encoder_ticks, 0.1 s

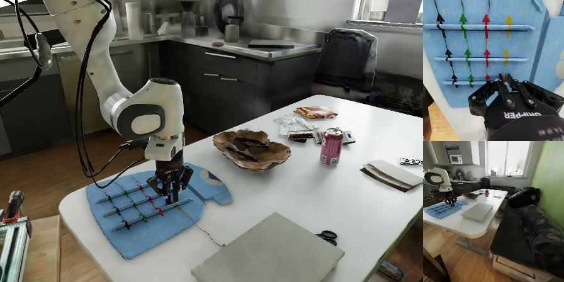R joints 44 28 -12 -134 20 162 91, 441 237 20, 0 0 -100, 98 22 0, 20. Camera 277 -510 572, 32 84 -44, 93 -36 0
2547,2371,1908,523,2280,3893,3078,20

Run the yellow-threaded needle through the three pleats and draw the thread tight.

2544,2377,1910,530,2282,3894,3077,20
